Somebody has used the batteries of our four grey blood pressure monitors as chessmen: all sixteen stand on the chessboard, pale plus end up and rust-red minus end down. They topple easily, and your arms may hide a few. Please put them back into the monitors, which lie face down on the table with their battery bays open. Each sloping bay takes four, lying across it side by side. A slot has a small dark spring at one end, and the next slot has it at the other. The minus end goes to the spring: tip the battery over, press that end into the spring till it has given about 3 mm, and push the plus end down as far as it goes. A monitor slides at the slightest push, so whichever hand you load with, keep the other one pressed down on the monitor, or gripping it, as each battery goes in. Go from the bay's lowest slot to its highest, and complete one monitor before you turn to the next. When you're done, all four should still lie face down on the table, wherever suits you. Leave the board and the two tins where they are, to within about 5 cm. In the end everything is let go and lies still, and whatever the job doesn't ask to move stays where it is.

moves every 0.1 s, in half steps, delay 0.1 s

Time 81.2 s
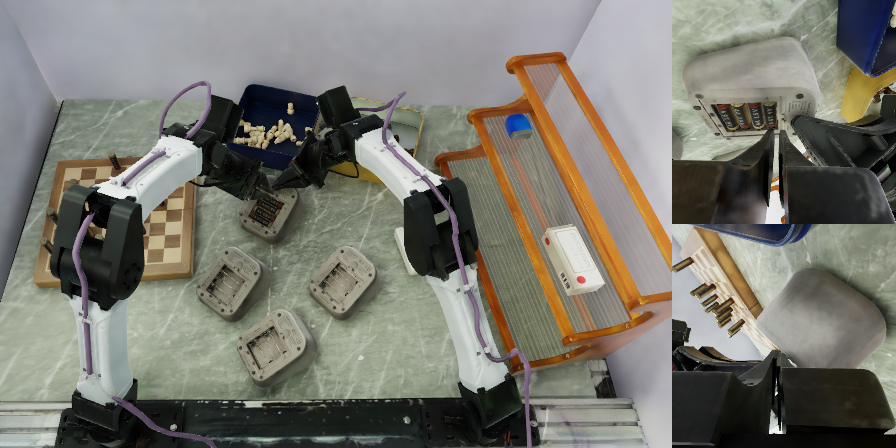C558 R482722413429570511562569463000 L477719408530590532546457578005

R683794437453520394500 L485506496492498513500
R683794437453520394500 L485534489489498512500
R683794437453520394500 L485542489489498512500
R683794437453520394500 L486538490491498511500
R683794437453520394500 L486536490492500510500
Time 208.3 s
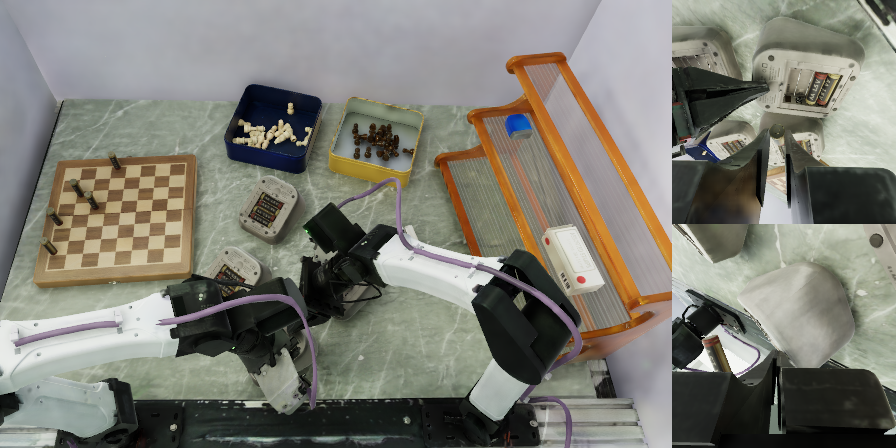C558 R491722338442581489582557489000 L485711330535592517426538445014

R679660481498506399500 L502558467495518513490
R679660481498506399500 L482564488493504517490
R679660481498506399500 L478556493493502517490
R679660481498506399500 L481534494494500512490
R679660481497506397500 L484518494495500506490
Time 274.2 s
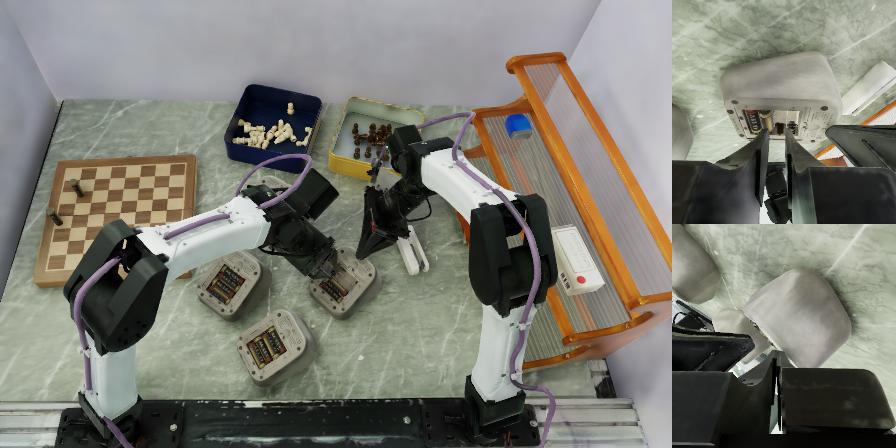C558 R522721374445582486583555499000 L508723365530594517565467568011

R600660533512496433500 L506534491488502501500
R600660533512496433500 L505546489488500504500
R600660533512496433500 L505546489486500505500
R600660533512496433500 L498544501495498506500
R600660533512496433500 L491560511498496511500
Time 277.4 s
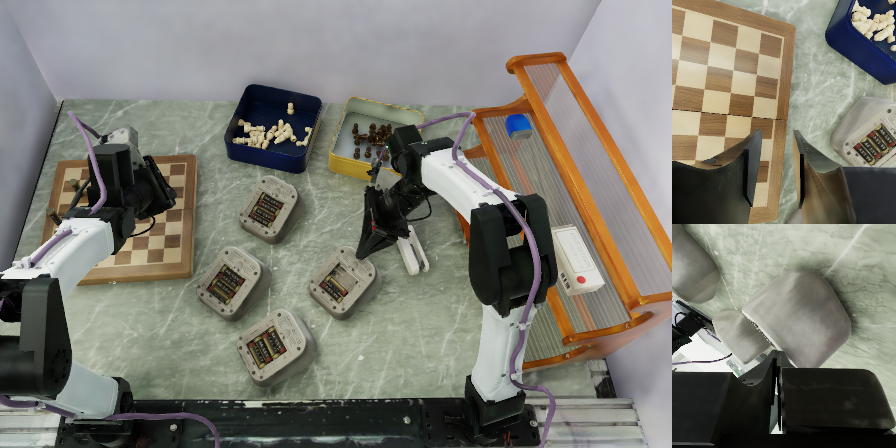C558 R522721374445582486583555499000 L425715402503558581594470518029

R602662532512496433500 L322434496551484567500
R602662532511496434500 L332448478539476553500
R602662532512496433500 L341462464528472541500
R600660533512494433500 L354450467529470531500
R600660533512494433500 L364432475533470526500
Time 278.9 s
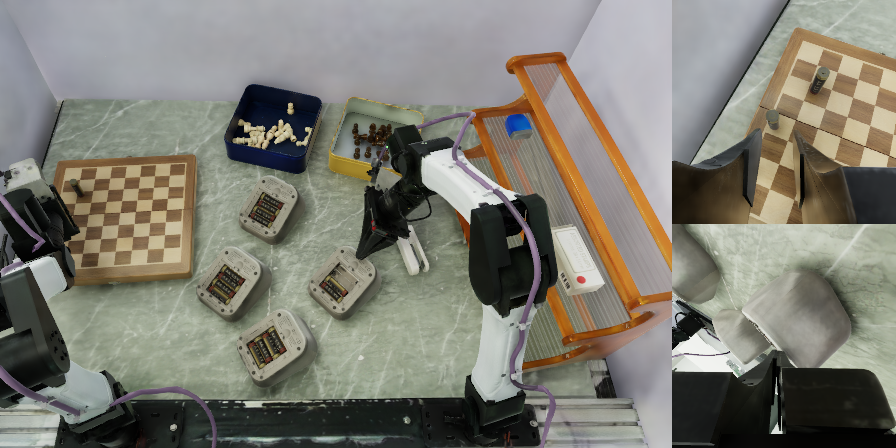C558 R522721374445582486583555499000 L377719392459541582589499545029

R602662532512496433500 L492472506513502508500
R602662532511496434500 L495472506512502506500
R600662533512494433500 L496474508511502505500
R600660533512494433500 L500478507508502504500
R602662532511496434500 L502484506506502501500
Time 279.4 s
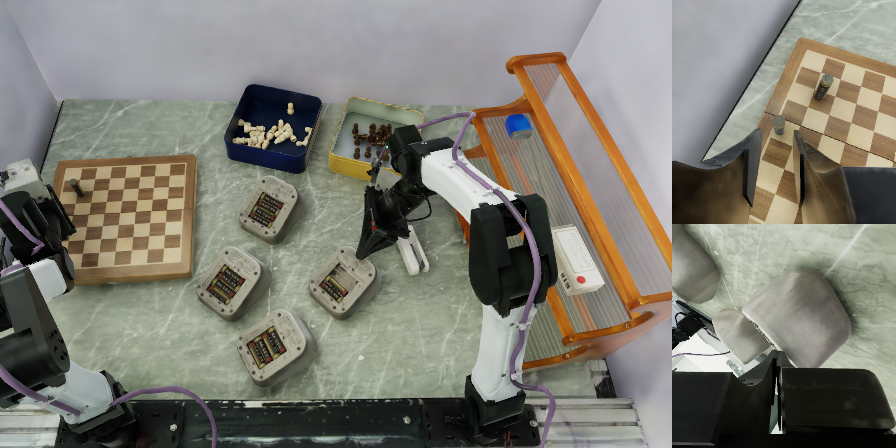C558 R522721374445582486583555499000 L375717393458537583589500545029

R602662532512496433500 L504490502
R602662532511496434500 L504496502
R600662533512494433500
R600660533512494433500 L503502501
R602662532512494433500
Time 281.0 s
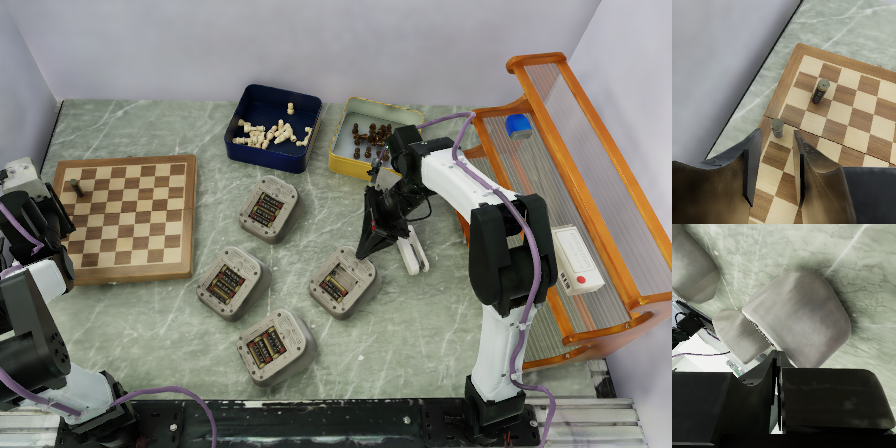C558 R522721374445582486583555499000 L375716393458535584590500544029

R602662532511496434500
R602662532511496434500 L497502507
R600660533512494433500 L494508512504500502500
R600662533512494433500 L490520517
R602662532511496434500 L489532522
R602662532511496434500 L491536518501500502500
R602662532511496434500 L493526515
R602662532512494433500 L494508512
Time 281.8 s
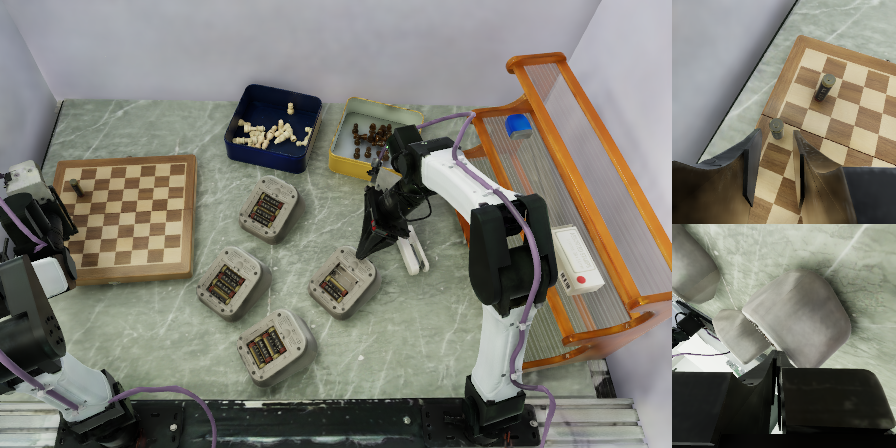C558 R522721374445582486583555499000 L374721394459537583589500545029

R602662532511494434500 L494500509
R602662532511496434500 L496502508
R602662532511496434500 L496506505
R602662532511494434500 L498508504
R602662532512494433500 L498508504
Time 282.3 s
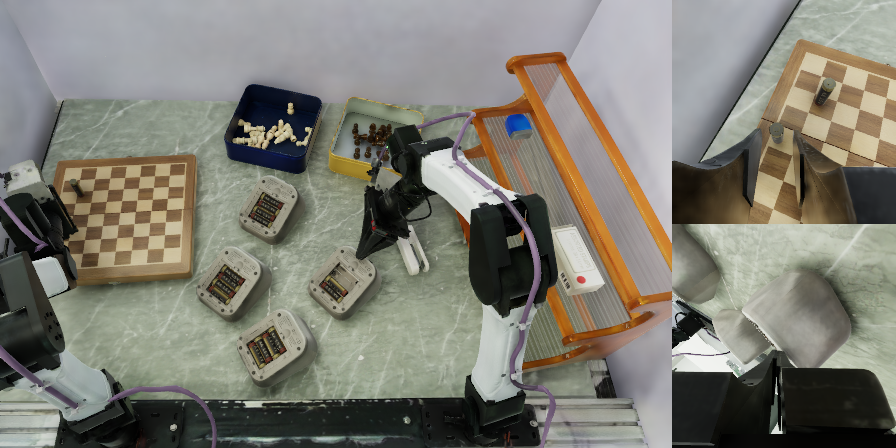C558 R522721374445582486583555499000 L374721395458535584589500545029

R602662532511496434500 L498510504
R602662532511496434500 L498506501
R602662532511496434500
R602662532512496433500
R602662532512494433500
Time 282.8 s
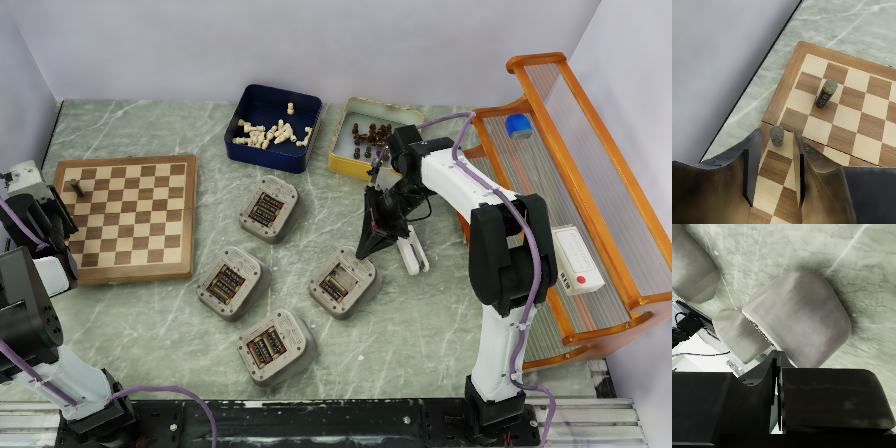C558 R522721374445582486583555499000 L373721396458534584589500545029

R602662532512496433500 L502504496
R600660533512494433500 L502504496
R600660533512494433500 L502504496
R602660534512494433500 L499504496
R602662532511496434500 L499504496
R602662532511496434500 L501504497
R602662532511494434500
R602662532512494433500
R602662532512494433500
R602662532511496434500 L499500498497500499471
R602662532511496434500 L499500498497500499471
R602662532512494433500 L499500498497500499481
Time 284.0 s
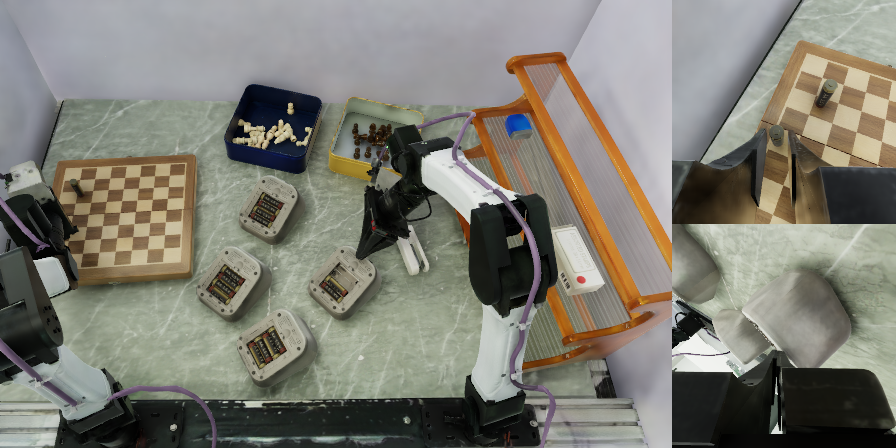C558 R522721374445582486583555499000 L374722396458534584589500545014

R602662532512494433500 L502500499497500499487
R602662532512494433500 L502500499499500498487
R602662532511496434500 L502500499499500498487
R602662532511496434500 L503492493493500497490
R602662532512494433500 L505484489489500495490
R602662532512494433500 L514448488482506498490
R602662532512494433500 L518410495478510503490
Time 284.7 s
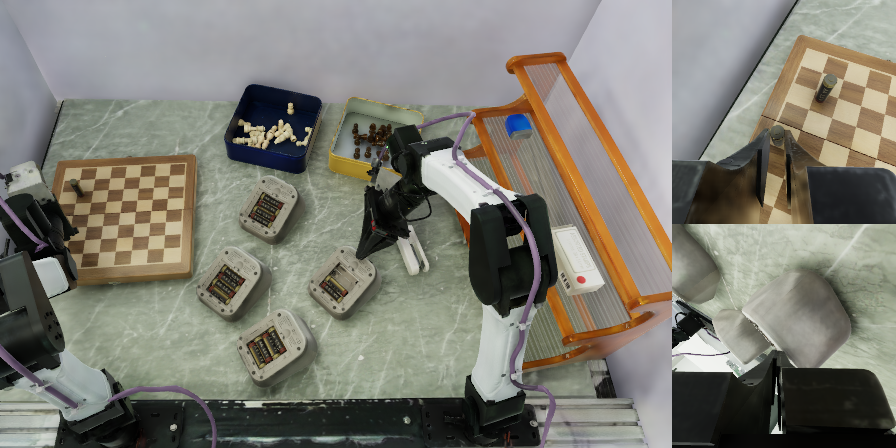C558 R522721374445582486583555499000 L375722394459538583590500545014

R600662533512496433500 L562408520471530515490
R600660533512496433500 L608428537467548523490
R600660533512494433500 L652480541456564528490
R600660533512494433500 L664518530447568532490
R602662532511496434500 L659520519448572538490
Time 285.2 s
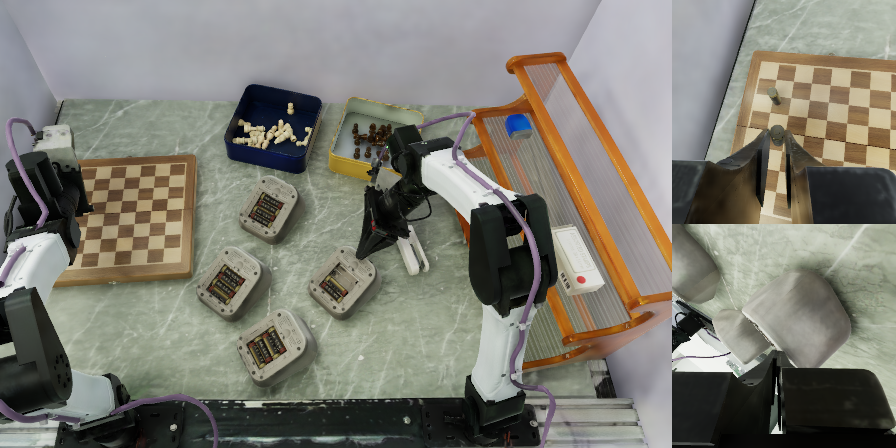C558 R522721374445582486583555499000 L392707400476548584597515519014

R602662532511496434500 L653514518452574543490
R602662532512496433500 L654512508454578546490
R602662532511494434500 L654512501456582550490
R600662533512494433500 L655510488460586552490
R600660533512494433500 L653510482461590553490
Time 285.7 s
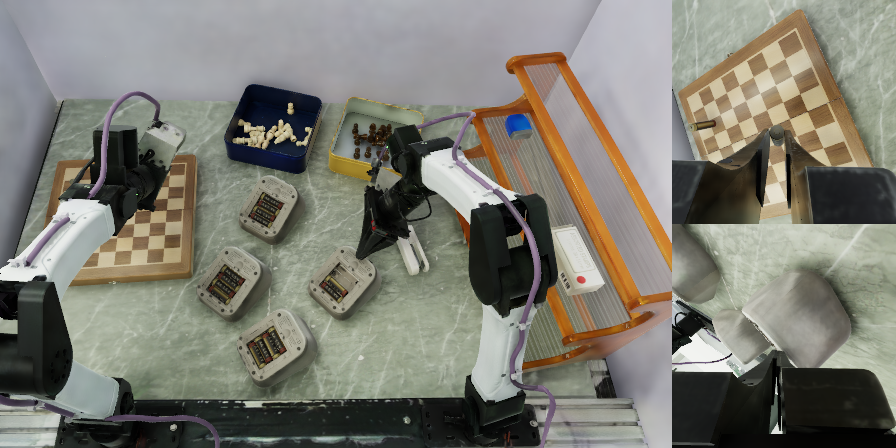C558 R522721374445582486583555499000 L429709402506569572582537457014

R602662532511494434500 L652510470464592554490
R602662532511496434500 L650510464466594553490
R602662532511496434500 L648510451469594550490
R602662532512496433500 L647510442472596548490
R602662532511494434500 L642510431476594546490
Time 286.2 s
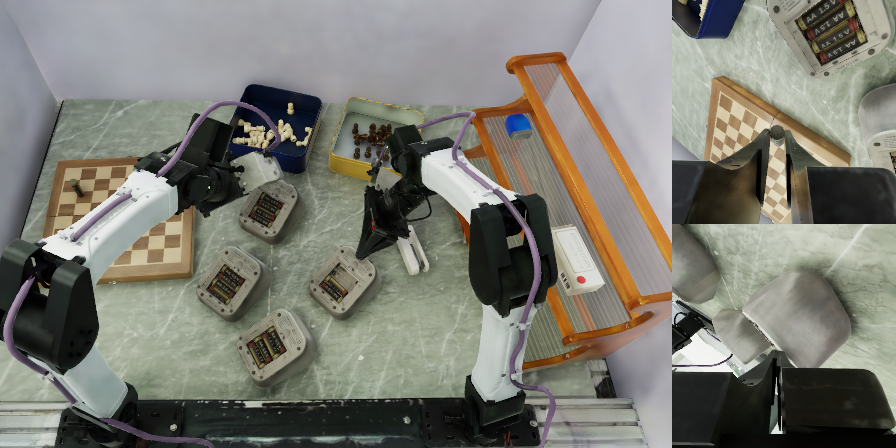C558 R522721374445582486583555499000 L462709396520585549529542414014

R602662532512494433500 L642508424479594544490
R600660533512494433500 L637508417484590540490
R602662532511496434500 L636508411486588536490
R602662532512496433500 L637510406490580528490
R602662532511494434500 L638510405493574522490
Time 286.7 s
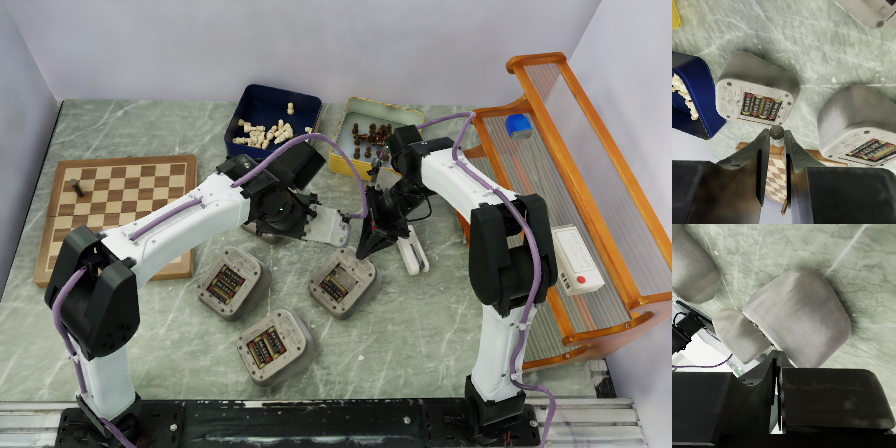C558 R522721374445582486583555499000 L489709381524592530473536410014

R600660533512494433500 L630512400497562514490
R600660533512494433500 L623514400500554507490
R602662532511496434500 L604520408501542502490
R602662532511496434500 L595522420502534496490
R602662532512494433500 L564540456502520499490
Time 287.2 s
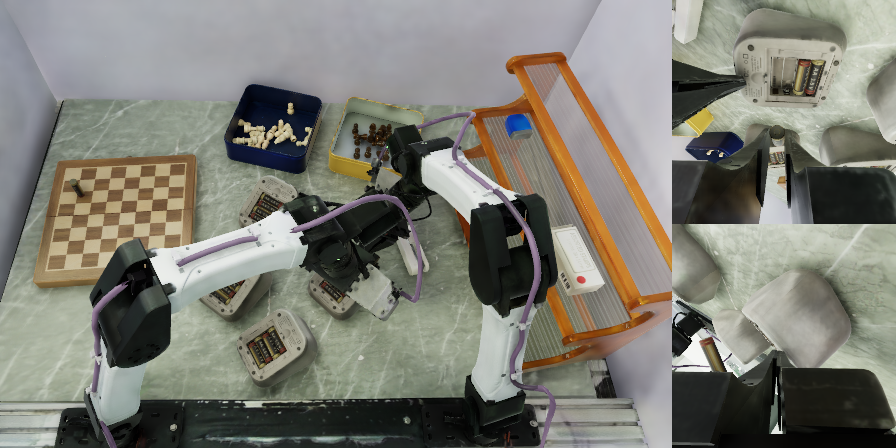C558 R522721374445582486583555499000 L514711359527595519437532429014

R602662532512494433500 L541556486498510501490
R602662532511496434500 L521560505
R602662532511494434500 L507560507496500505490
R602662532512494433500 L503544505
R602662532511494434500 L505528507
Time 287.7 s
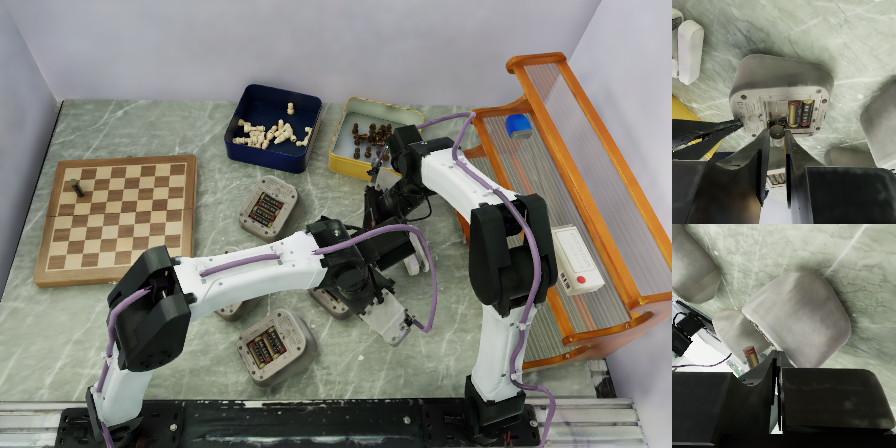C558 R522721374445582486583555499000 L519717356526595517433531432014

R602662532512496433500 L505522507
R602662532511496434500 L505522507
R602662532511496434500 L503522505
R600660533512494433500 L503522505
R600662533512494433500 L503522505
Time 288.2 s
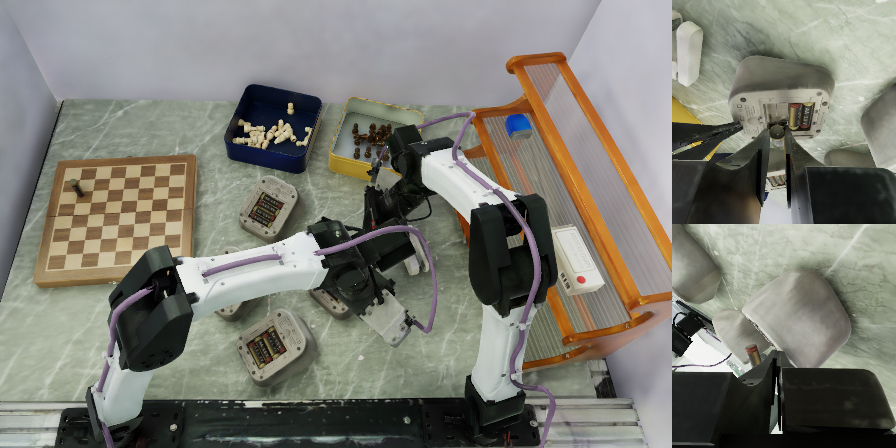C558 R522721374445582486583555499000 L519718356527595517433531433014

R602662532511494434500 L499516503
R602662532511496434500 L498510501
R602662532511494434500
R602662532511494434500
R602662532512494433500 L502496499
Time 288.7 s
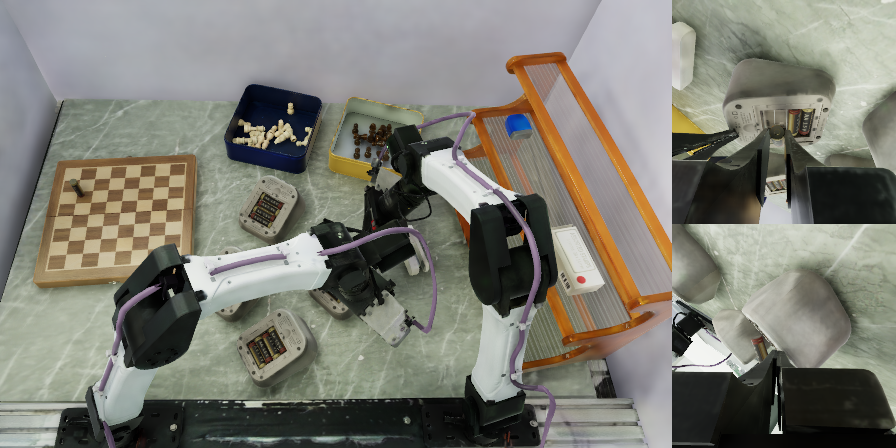C558 R522721374445582486583555499000 L519721357526595517433530432014

R602662532511496434500
R602662532511496434500
R602662532512496433500
R602662532512494433500
R600662533512494433500
R600660533512494433500
R602662532512496433500
R602662532511496434500
R602660532512496433500 L501502502
R600660533512494433500 L504508502
R600660533512494433500 L503516505501498502490
R600660533512494433500 L505522504
R602662532511496434500 L503528505501498504490
R602662532511496434500 L503530505
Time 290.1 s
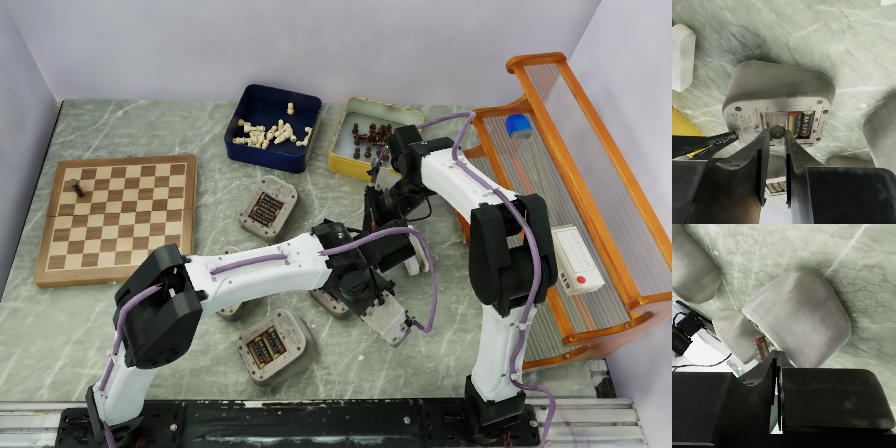C558 R522721374445582486583555499000 L519721357526595516433530432014

R602662532511494434500 L501528504499498506490
R602662532511494434500 L501524504
R602662532512496433500 L502516503
R602662532512496433500 L502512503
R602662532512494433500 L502508503
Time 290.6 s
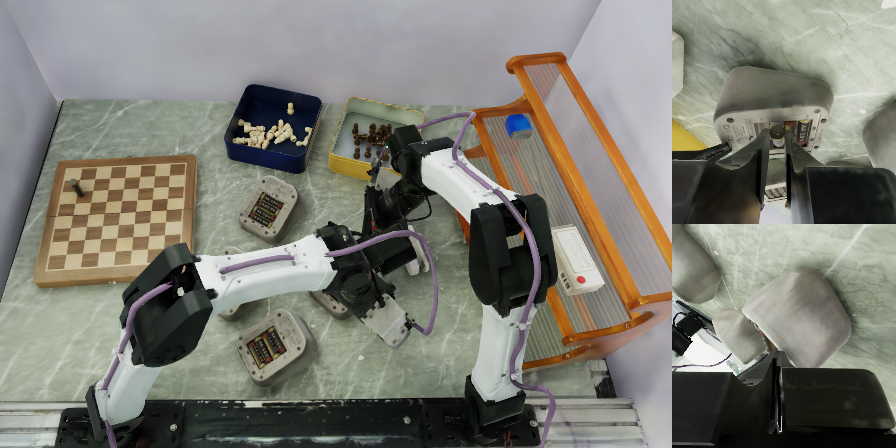C558 R522721374445582486583555499000 L519725357524596515432527432014

R600660533512494433500 L502508503
R602660534512494433500 L502508503
R600662533512496433500 L502508503
R602662532511494434500 L502508503
R602662532511496434500 L501506504
R600662533512494433500 L499504503
R602662532512494433500
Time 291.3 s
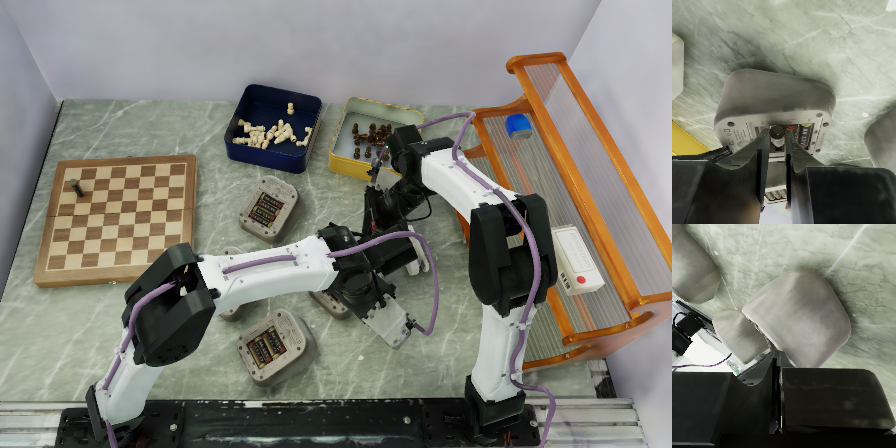C558 R522721374445582486583555499000 L520726357524596515433528432014

R602662532511496434500
R602662532512496433500 L497504502502500499490
R602662532512494433500 L495508503502500496490
R600662533512494433500 L486516507503498501490
R600660533512494433500 L475522513503496505490
R602662532512496433500 L453524523506492515490
R602662532512496433500 L432528532510488525490
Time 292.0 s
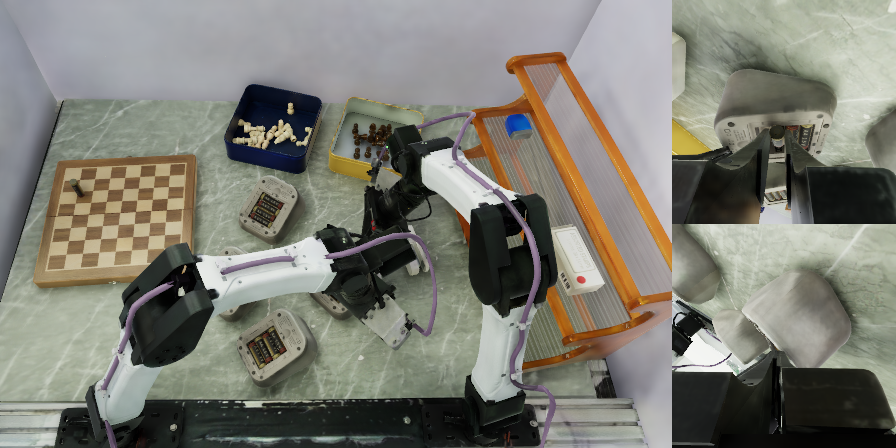C558 R522721374445582486583555499000 L520726357525595516433529432014

R602662532512496433500 L427534536513484533490
R602660534512494433500 L423542536517482539490
R602658534512494433500 L434550531518482541490
R602660534512494433500 L454554517516486537490
R602662532512496433500 L454546517513488533490
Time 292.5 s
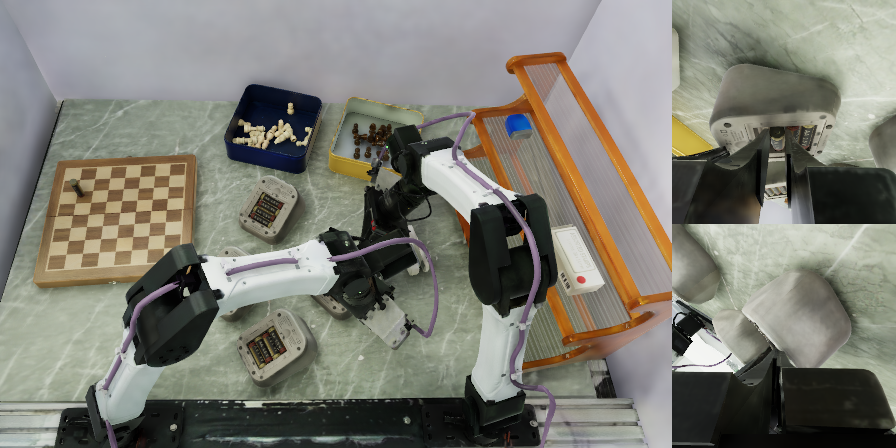C558 R522721374445582486583555499000 L519728359521595522433530432014

R602662532512496433500 L454540517508488529490
R602662532512496433500 L449538514502490528490
R602660534512494433500 L449538514502492528490
R602660534512494433500 L449538514502492528490
R602660534512494433500 L447538512503492525490
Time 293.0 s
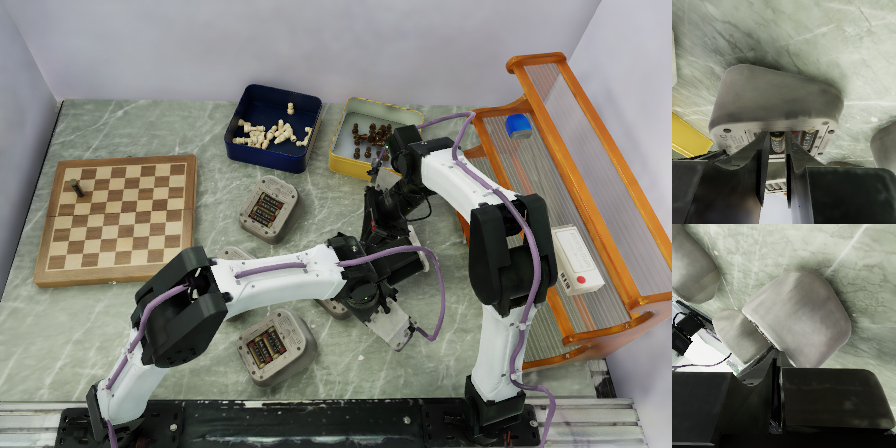C558 R522721374445582486583555499000 L519728359518595525434530431014

R602662532512496433500 L449538514503492525490
R602662532512496433500 L449538514503492525490
R602662532512496433500 L474514508501496512490
R602660534512494433500 L499490503501500497490
R600660536512494433500 L498490504502500499514
R600660533512494433500 L498492504502500499508
R602662532512496433500 L498492504502500499507
R602662532512496433500 L490494500
R602662532512494433500 L492496498
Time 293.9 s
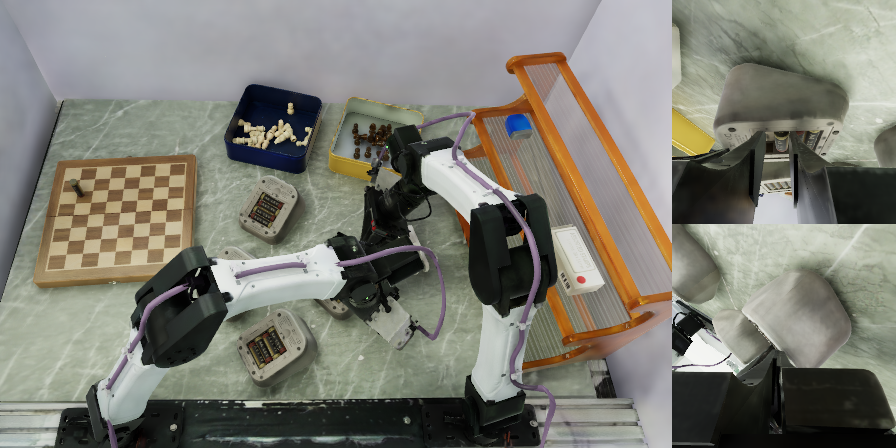C558 R522721374445582486583555499000 L520728360519595526435532431022

R602658534512494433500 L492496498
R602660534512494433500 L492496498
R602662532512496433500 L489448502507500495500
R602662532512494433500 L486402505514500488500
R602662532512494433500 L486400505514500488500
R600660533512494433500 L492408503513500486500
R600660533512494433500 L496448501508502494500
R602662532512494433500 L496488501
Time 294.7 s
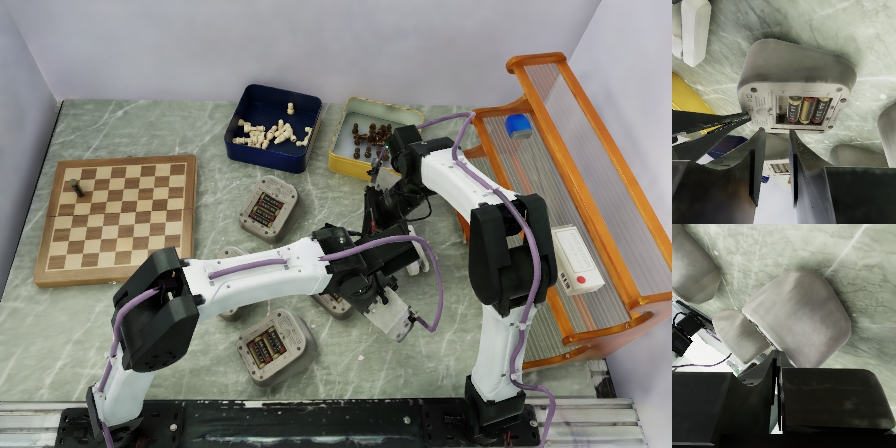C558 R522721374445582486583555499000 L519717360524592530437539432022

R602662532512496433500 L494510499500502507486
R602662532512496433500 L497522499498502508486
R600660533512494433500 L494544499497502514490
R602660534512494433500 L493566497495502518500
R600660533512494433500 L493576497493502522500
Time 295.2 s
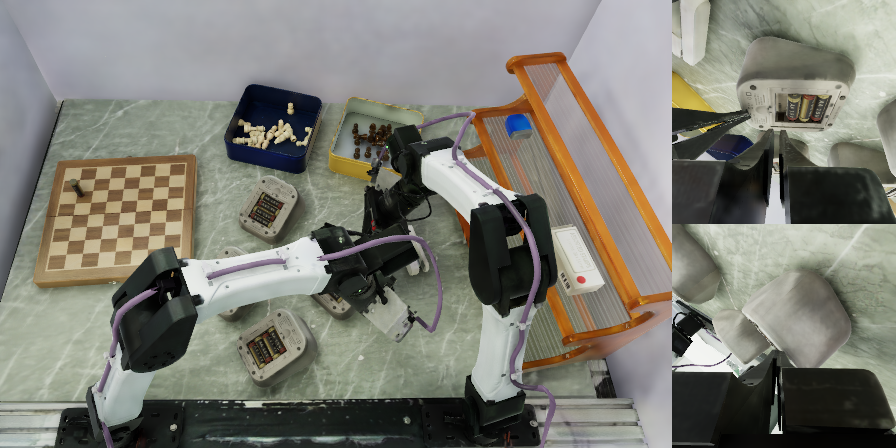C558 R522721374445582486583555499000 L518718360522593530436537432005

R602662532512496433500 L491576497493502522500
R602662532512496433500 L500576493490502514500
R602662532512494433500 L512574492489504505500
R602660534512494433500 L513560491489504502500
R602660534512494433500 L513558491489504502500
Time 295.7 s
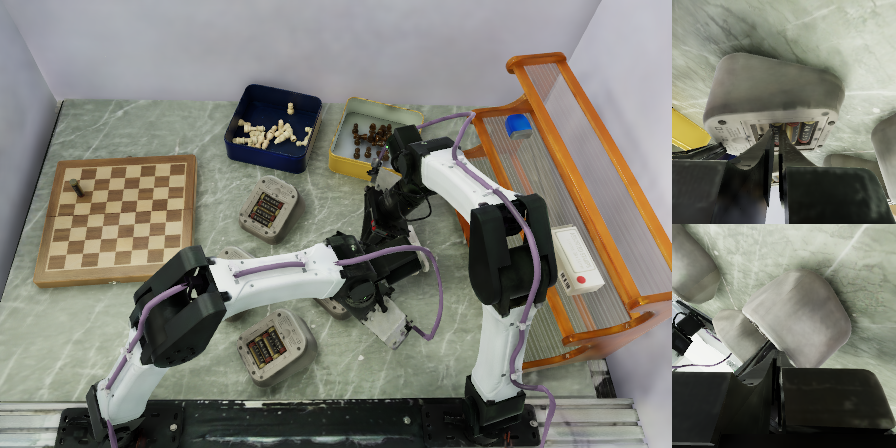C558 R522721374445582485583555499000 L517728360514595527434530431005

R602662532512494433500 L513558491489504502500
R602662532512494433500 L513558491489504502500
R602662532512494433500 L513558491489504502500
R602662532512494433500 L513556491489504502500
R602662532512494433500 L513556491489504502500
R602662532512494433500 L513558491489504502500
R600660533512496433500 L500512490494500502500
R600660533512494433500 L488468489500498500500
R600660533512494433500 L483432507502478482500
R602662532512494433500 L478396525505460465500
R602662532512494433500 L460390569509432443524
R602662532512496433500 L448400604512412429524
R602662532512494433500 L435432618510406423518
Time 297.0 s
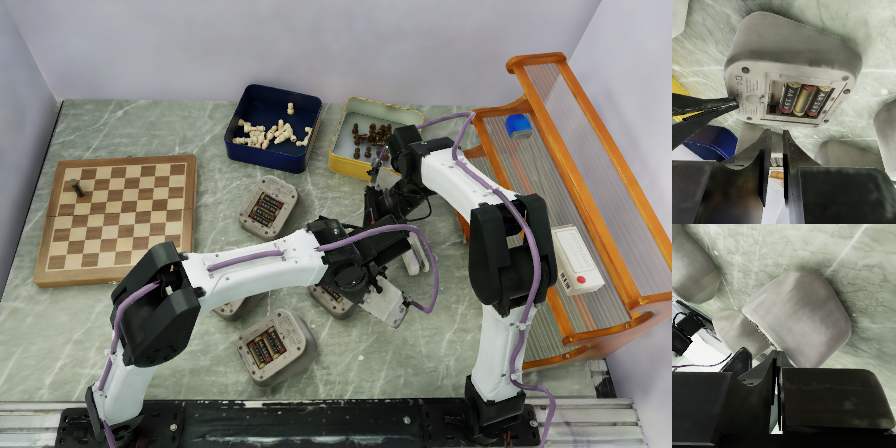C558 R522721374445582485583555499000 L510716368522591535459541419027

R600660533512494433500 L436456619510408420500
R600660533512494433500 L443464607512414416500
R600660533512494433500 L448454601516418411500
R602662532512496433500 L452440599522422405500
R602662532512494433500 L450430603527424401500
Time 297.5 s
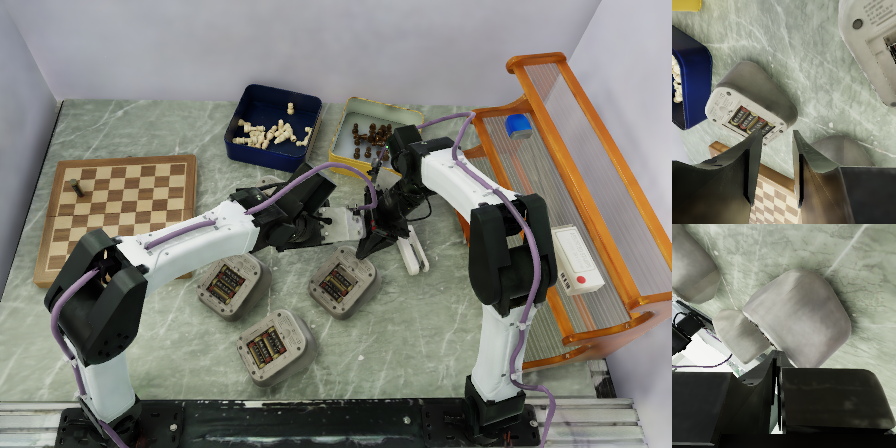C558 R522721374445582486583555499000 L489715388528580554526548416028

R602662532512494433500 L442428599530428399500
R600660533512494433500 L436424598533430400500
R602660532512496433500 L426422593537434399500
R602662532512496433500 L419416590540438399500
R602662532512494433500 L398426580543440407500
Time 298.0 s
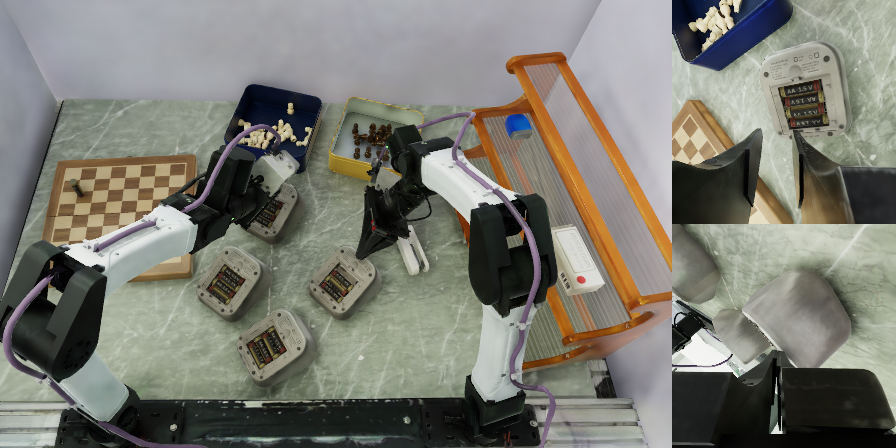C558 R522721374445582486583555499000 L469714401529561574576532444028

R602660534512494433500 L380432573541442416500
R602660534512494433500 L359458553534446437500
R602662532512494433500 L346478538525450456500
R602662532512494433500 L347472532522454472500
R602662532512496433500 L352460532522460482500
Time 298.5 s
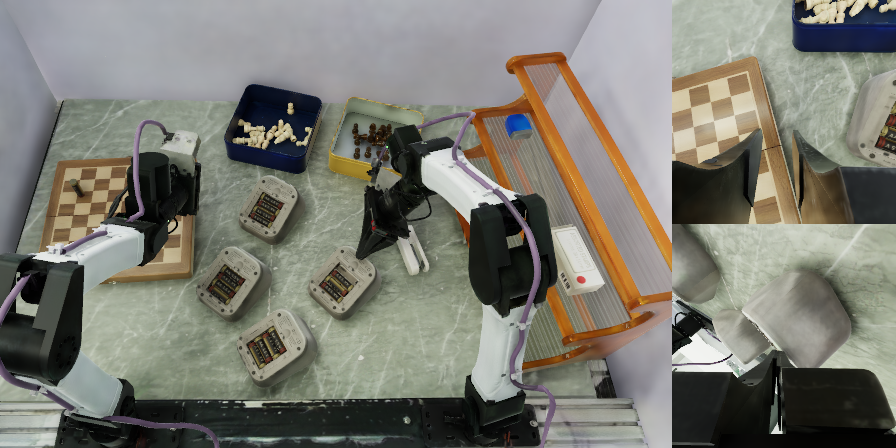C558 R522721374445582486583555499000 L436717408510546588599506486028

R602662532512494433500 L355446530525462490500
R600660533512494433500 L353448523524464493500
R602660534512494433500 L352450515522464497500
R602662532512494433500 L352452507520464498500
R602662532512494433500 L365448508524468500500
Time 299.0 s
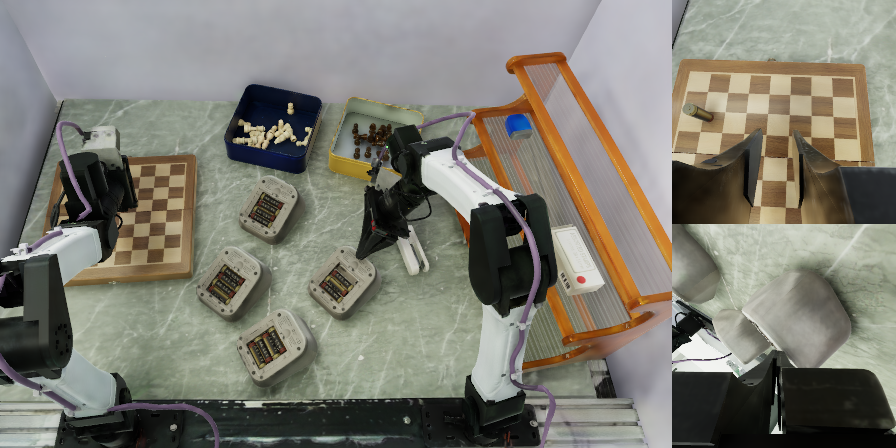C558 R522721374445582486583555499000 L403716409484543589599502516028

R602662532512494433500 L377442512527472503500
R602660532512494433500 L411460523524480503500
R602662532512494433500 L439482528519488504500
R602662532512494433500 L471498535516496501500
R602662532512494433500 L486498536513500501500
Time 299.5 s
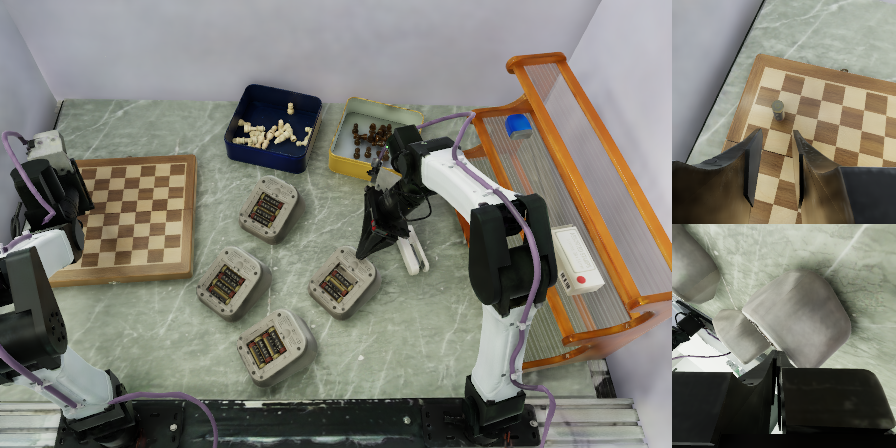C558 R522721374445582486583555499000 L383717405468542585594502534028

R600660533512494433500 L494482533516502501500
R600662533512494433500 L496468532517502503500
R602662532512494433500 L496460532518502502500
R602662532512496433500 L497460531518502502500
R602662532512494433500 L497460531518502502500
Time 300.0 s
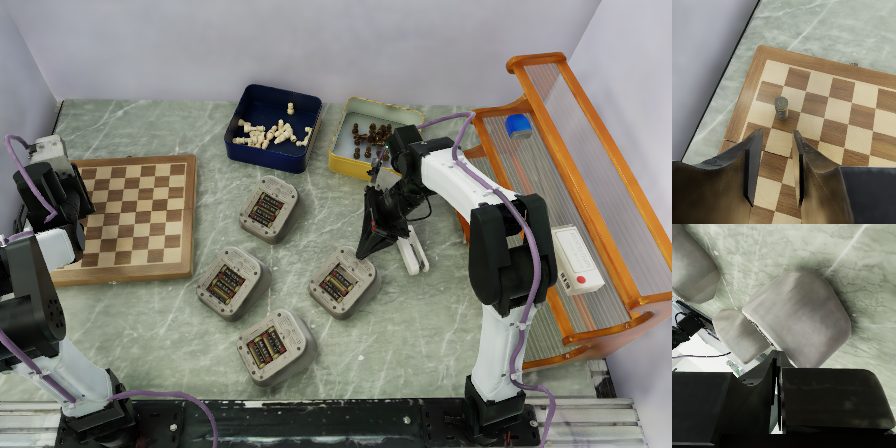C558 R522721374445582486583555499000 L382721406468543584594502535028

R600660533512494433500 L497460531518502502500
R600660533512494433500 L498464528517502503500
R602662532512494433500 L497470524512502504500
R602662532512494433500 L499480516508502502500
R602662532512494433500 L501490509
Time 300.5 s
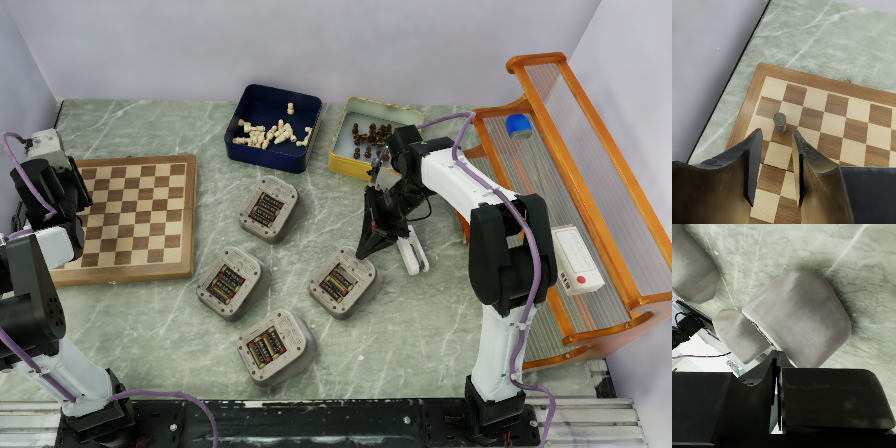C558 R522721374445582486583555499000 L381717409468537587594500535028

R602662532512494433500 L504498502
R602662532512494433500 L503504498
R602662532512494433500 L503504498
R600662533512494433500 L502506499
R600662533512494433500 L502506499
R602662532512494433500 L502506499
R602662532512494433500 L502504499
R602662532512494433500 L502502499
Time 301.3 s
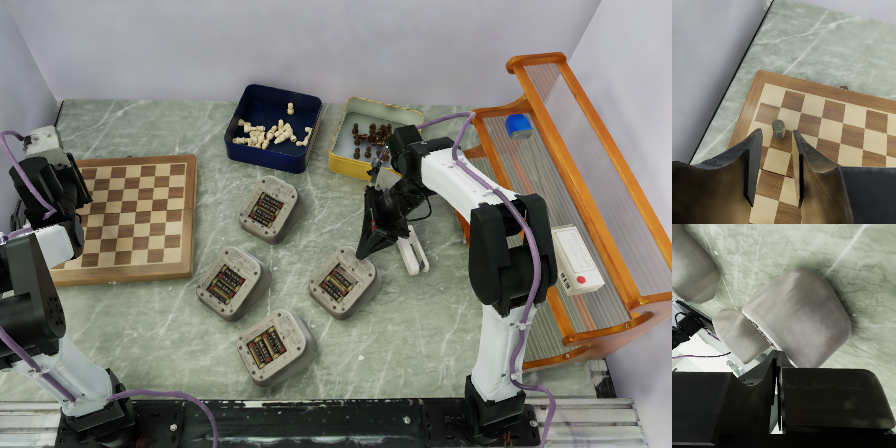C558 R522721374445582486583555499000 L381715410468536588594500534028

R602662532512494433500
R602662532512494433500
R602662532512494433500 L501504497
R602660532512494433500 L501502497
R600660533512494433500 L501504497
R600662533512494433500
R602662532512496433500
R602662532512496433500
R602662532512494433500
R602660534512494433500 L498506504501500502500
R602660534512494433500 L495510511504500502500
R602662532512494433500 L494522516
R602662532512494433500 L492528523507500503500
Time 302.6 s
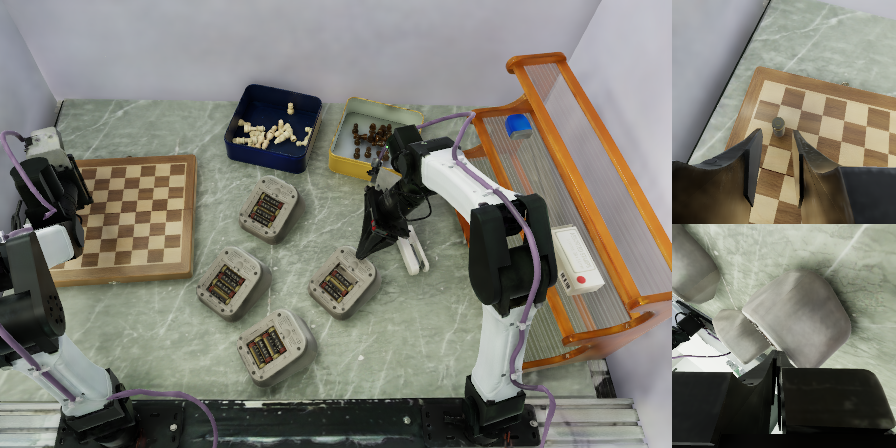C558 R522721374445582486583555499000 L381718410468537587594500534028

R602662532512494433500 L492518520508500504500
R602662532512494433500 L493506517508500504500
R602662532512494433500 L495488513511500505500
R602662532512494433500 L494482512511500505500
R600662533512494433500 L495484511511500505500
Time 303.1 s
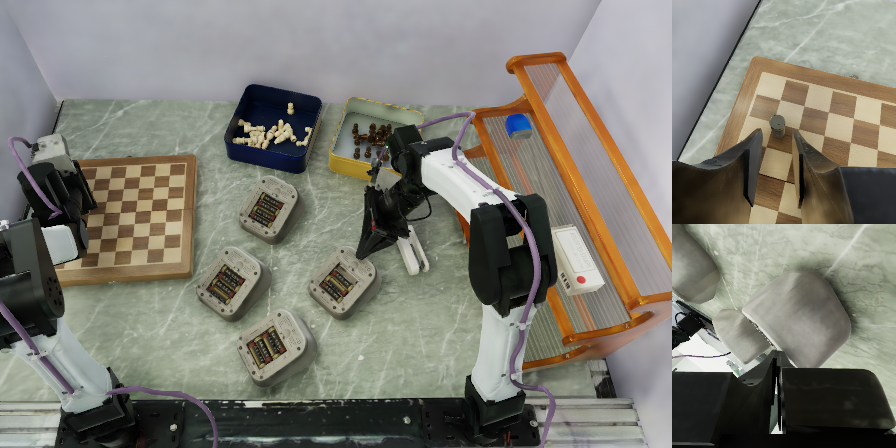C558 R522721374445582486583555499000 L381724411468539587594500534028

R602662532512494433500 L496486508508500504500
R602662532512494433500 L497488507507500503500
R602662532512494433500 L497490507507500503500
R600662533512494433500 L497492507505500504500
R600660533512494433500 L498494504
